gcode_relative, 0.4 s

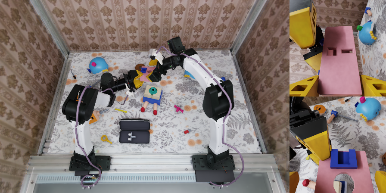R 424 0 209, 6 83 -55, 98 -16 -14, 91. L 406 45 172, 34 -94 3, -12 -7 -99, 44. Camera -154 6 958, 49 2 -87, 0 -100 -3

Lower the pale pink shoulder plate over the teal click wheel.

T1 G91 G1 X0.5 Y7.3 Z-5.0 A0.0 B0.1 C0.2 S91.6
T2 G91 G1 X0.0 Y0.0 Z0.0 A0.0 B0.0 C0.0 S0.0
